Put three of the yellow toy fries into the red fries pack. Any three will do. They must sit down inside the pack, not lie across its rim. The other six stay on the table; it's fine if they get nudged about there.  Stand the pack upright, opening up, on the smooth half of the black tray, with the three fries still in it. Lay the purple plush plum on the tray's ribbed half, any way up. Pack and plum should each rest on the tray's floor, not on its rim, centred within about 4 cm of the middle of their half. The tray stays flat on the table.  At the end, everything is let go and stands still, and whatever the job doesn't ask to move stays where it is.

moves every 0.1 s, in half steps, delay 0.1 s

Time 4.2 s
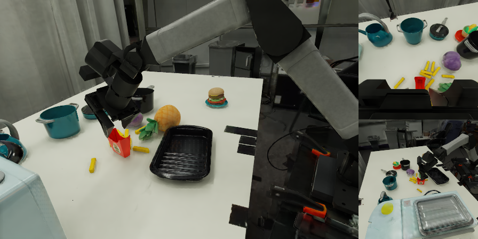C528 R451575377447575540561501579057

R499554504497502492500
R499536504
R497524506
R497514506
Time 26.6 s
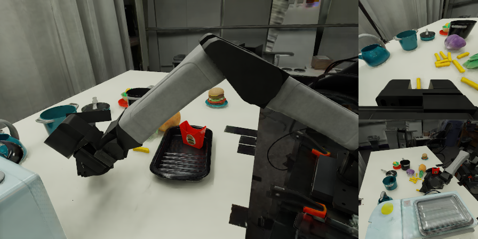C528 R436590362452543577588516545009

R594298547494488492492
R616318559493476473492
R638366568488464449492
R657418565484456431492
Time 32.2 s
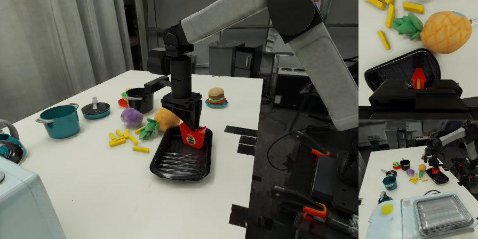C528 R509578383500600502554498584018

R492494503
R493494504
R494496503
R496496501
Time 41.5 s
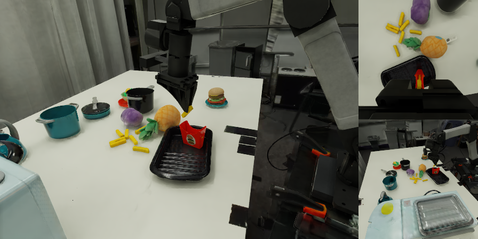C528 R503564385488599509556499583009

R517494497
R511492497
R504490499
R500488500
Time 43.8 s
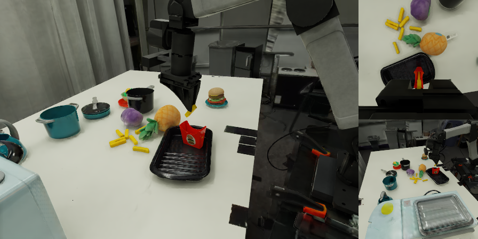C528 R506563384489599507555500583009

R504588493487500479492
R504586493487500479492
R503568494491500483492
R501558496491500486492
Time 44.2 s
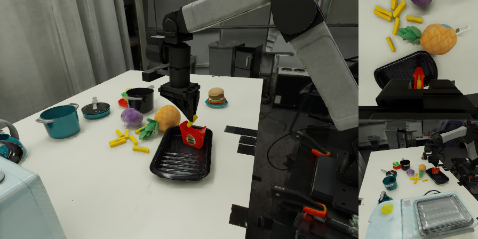C528 R507571384496600503555500583009

R500544497496500490492
R499534499496500493492
R499528499497500494514
R499528499497500494511
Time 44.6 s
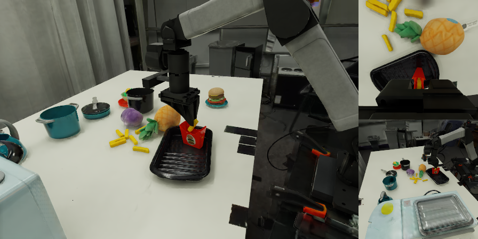C528 R508574383500600500555500583009

R499528499497500494510
R499528499497500494495
R499526499497500494500
R497518500
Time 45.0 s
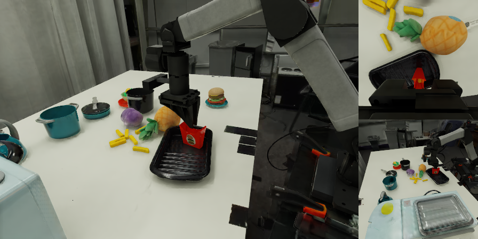C528 R508576383501600499555500583018

R494506500
R493498501
R492494503
R493494504
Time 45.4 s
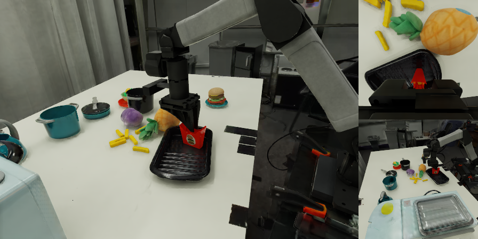C528 R508578383503600498555500583018

R493496504
R496496504
R497496503
R497498503
R497498503
hold
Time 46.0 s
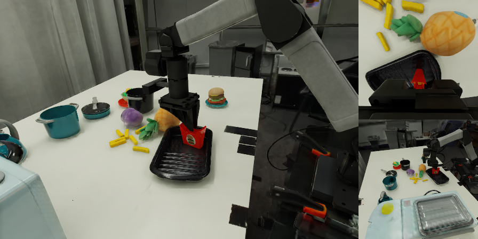C528 R508578383502600499555500583018

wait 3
R497480503506500506500
R494460503510500513500
R483428506523496531500
R477394509536492546500
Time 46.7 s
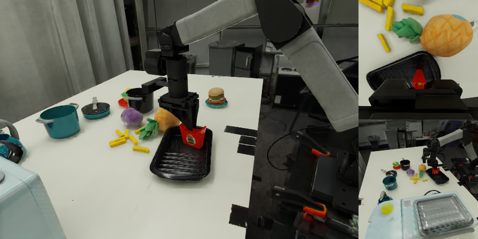C528 R507578384502600499555500583018

R455384506543486556500
R427396506548480562500
R400454499547474555505
R394506491544470546505
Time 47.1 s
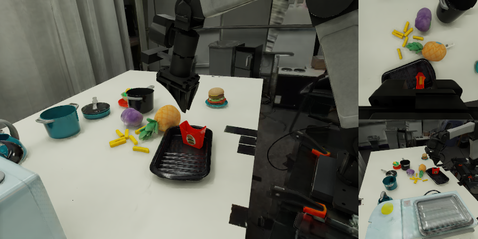C528 R502563385477596516553499585018

R392544489541470538506
R392554492541472538500
R390554498540476537505
R390562501536480535500
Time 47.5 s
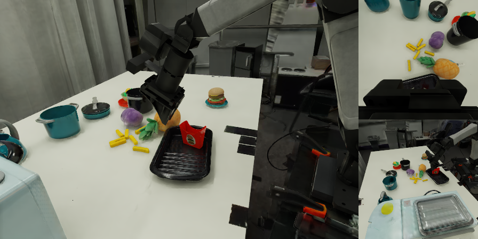C528 R486570381454585527540492591026

R405572499528484525500
R425574496521486515500
R448556496516490507500
R463538497511492503500
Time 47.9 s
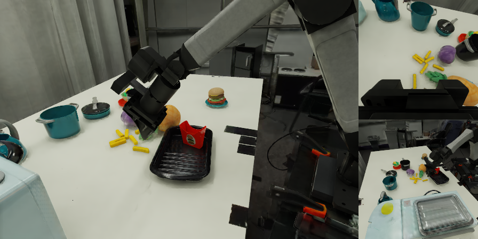C528 R471581380442575532534486593029

R479516499509494503500
R484502502506496503500
R487492501507496504500
R489492500506496503500
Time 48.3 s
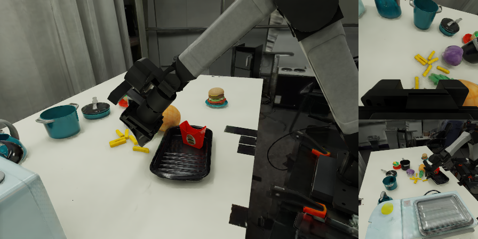C528 R469585379442575532532485593029

R492494500506496500500
R493496499
R493498499
R497502497
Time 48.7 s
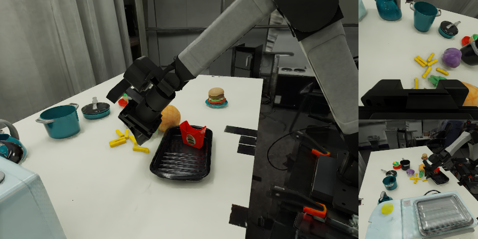C528 R468584380441573533532484593029

R501506499
R503506500
R503502500
hold
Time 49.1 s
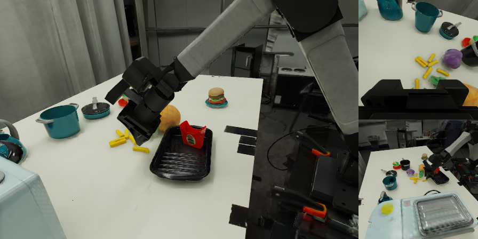C528 R467584379441573533530482594029

hold
R507512499499502499500
R513524499497502494500
R514534497496502493500
R517542497497502492500
R514540497496502493500
R513534499496502493500
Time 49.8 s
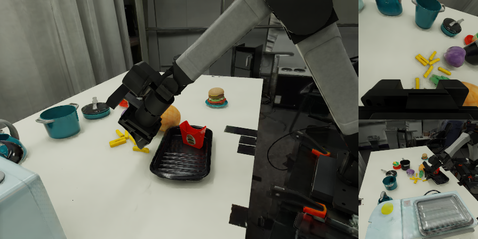C528 R468587379443575533530482594029

R510528499497502494500
R510526499
R507516499
R506508500
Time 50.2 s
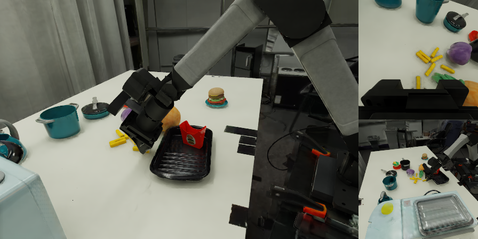C528 R469591379445577532530482594029

R506508500499502499471
R506508500499502499471
R506508500499502499484
R506508500499502499492
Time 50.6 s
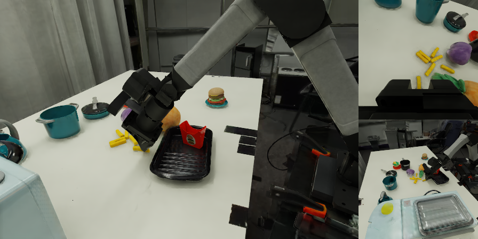C528 R469591379445577533530482594009

R501490501499502501492
R497470503499502504492
R492428506494504506492
R487386510492504506492
R501350513487508501492
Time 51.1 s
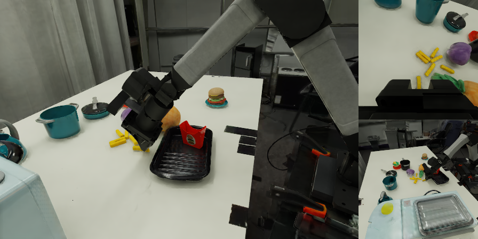C528 R469590379445577533530482594009

R524330510480512497492
R575346509473518485492
R612372506466522472492
R648414500459526459492
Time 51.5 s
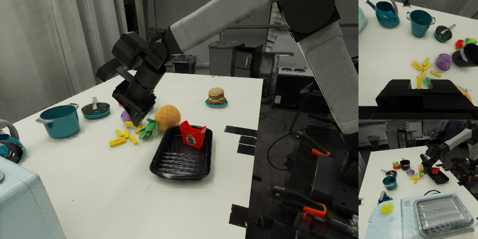C528 R467569383447578532535486593009

R668446489452528449492
R681468479449528444492
R681474476447530445492
R660486472454528452492
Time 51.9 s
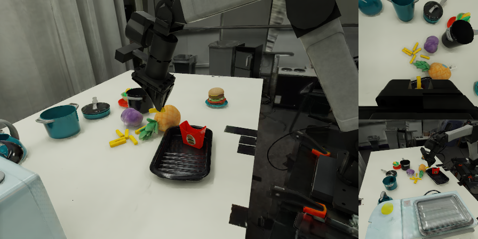C528 R486562387468592524545492589009

R638498471459524459492
R602506468469518469492
R569510470474512478492
R545508471480508486492
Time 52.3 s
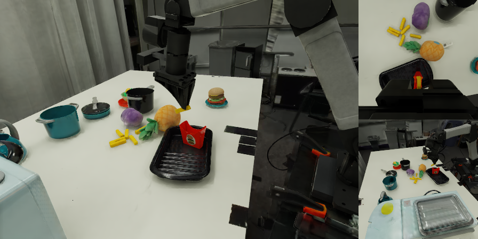C528 R502562387486598514553495585009

R535508473483506489492
R531508477486506492492
R530508479486506492492
R528508480486506492492
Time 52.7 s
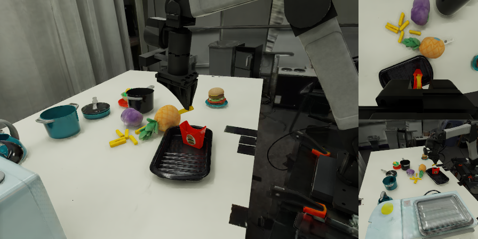C528 R504562386489599512554496584009

R525504480487506493492
R524504484489506494492
R518502487493504496492
R508496494
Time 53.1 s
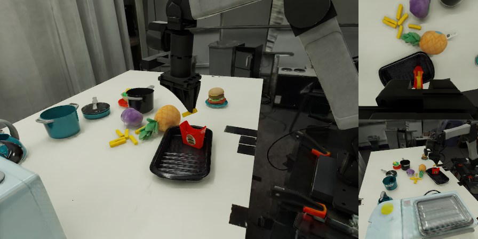C528 R507564384493599507556498583009

R500492497
R496492501
R496492501
R496492501
R496492501
R496492501
R496492501
R496492501
R497492503
R497492503
R497494503
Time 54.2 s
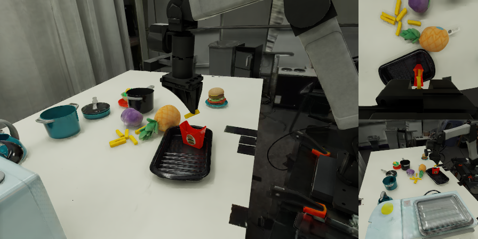C528 R508564383494600505556499583009

R497496503
R497500503
R497502503
R497502503
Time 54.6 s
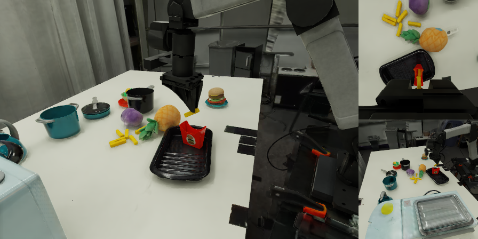C528 R508563383493600506556499583009

R497502503
R497518503497500497492
R497536503494500492492
R500554500491500486492
R501574499487500482492
R503582497487500479492
R503578497487500482492
R501560499491500486492
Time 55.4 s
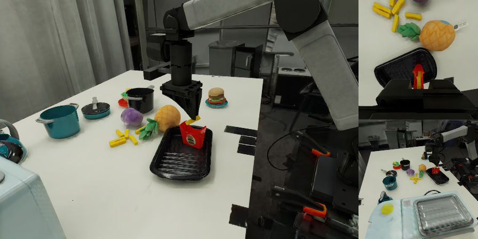C528 R509570383499600502556499583009

R500548500493500490492
R497540500494500492492
R499536501496500493492
R497532500496500493514
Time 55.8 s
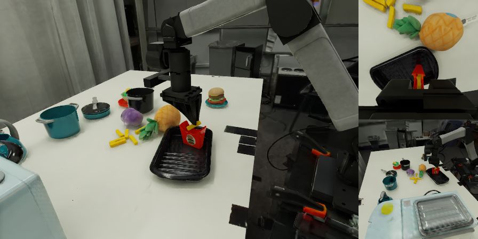C528 R509573382502600500556499583009

R499530501496500493511
R499530501496500493510
R497530503496500493495
R497524503
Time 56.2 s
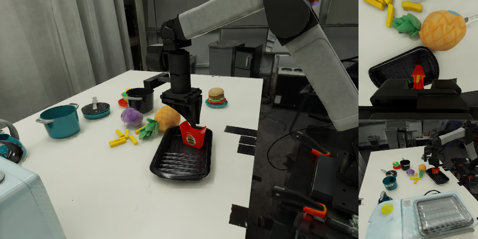C528 R510575382504600499556499583017

R496510501
R496496501
R496492501
R500494500
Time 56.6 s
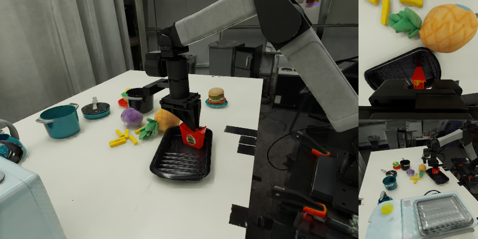C528 R509577383506600498556498583018

R503498500
R504498499
R504498499
R503498497
R503498497
R503498497
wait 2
R499480501504500507500
R496460504507500513500
R482422513521498530500
R470386519534494545500
R435376543548492562505
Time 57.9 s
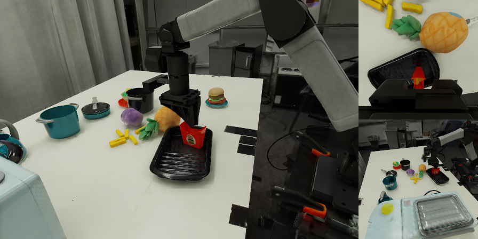C528 R509575383503600500556499583018

R403386567557492570505
R370432589561490569516
R356472594560490562512
R351502597558492555519
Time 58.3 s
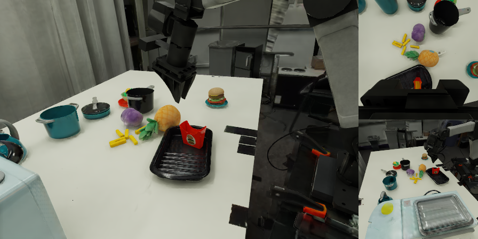C528 R496557392469592525556497583034

R347510601557494553511
R342530606555496549520
R345548606553498543511
R358558596546500536519
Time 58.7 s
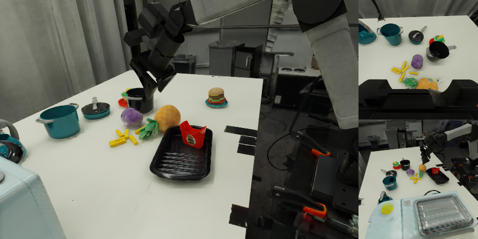C528 R477557404449575542556491583055

R366550587541500535510
R380524576536500532507
R394500567531500531500
R421488549524500524500
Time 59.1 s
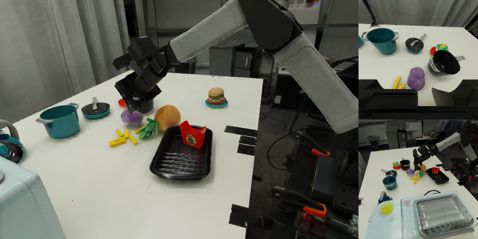C528 R459574418441561553558486580074

R444492531520500517500
R466498517513498510500
R477502509510498504500
R483504503509498503500
